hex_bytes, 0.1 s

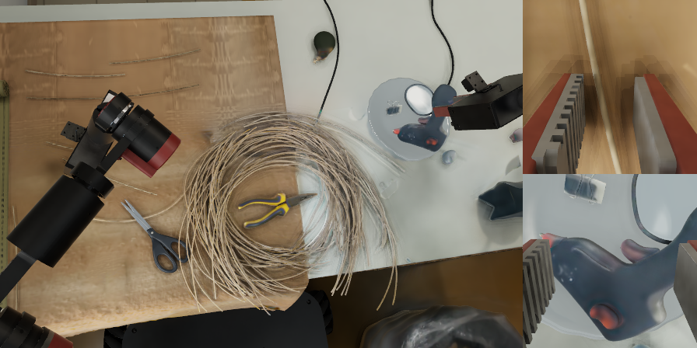R 469 665 341, -18 93 33, 87 -1 50, 43. L -208 777 254, -32 94 12, 37 0 93, 17. Camera 792, 14 95 27, 99 -15 0

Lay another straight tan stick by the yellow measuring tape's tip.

8008008008008008006397F97F48058037FA7FBFFF
